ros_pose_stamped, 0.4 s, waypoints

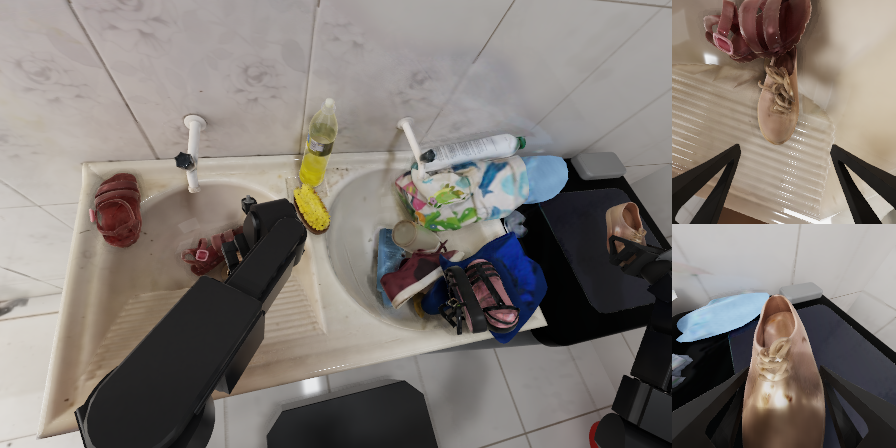R 428 -623 97, 78 -42 -46, -44 -90 7, 79. L 541 247 12, -13 17 -98, 24 -95 -20, 99. Camera 337 240 638, 39 -25 -89, -21 -96 18
right_pose: {position: {x: 0.4283, y: -0.6232, z: 0.0967}, orientation: {x: 0.837, y: -0.173, z: 0.498, w: 0.146}}
right_gripper: {position: 0.0785}
left_pose: {position: {x: 0.5411, y: 0.2472, z: 0.0121}, orientation: {x: -0.986, y: -0.126, z: 0.053, w: 0.093}}
left_gripper: {position: 0.0994}

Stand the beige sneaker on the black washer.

right_pose: {position: {x: 0.4328, y: -0.7213, z: 0.0617}, orientation: {x: 0.837, y: -0.228, z: 0.478, w: 0.138}}
right_gripper: {position: 0.0374}
left_pose: {position: {x: 0.5397, y: 0.2462, z: 0.0107}, orientation: {x: -0.986, y: -0.127, z: 0.050, w: 0.094}}
left_gripper: {position: 0.0999}
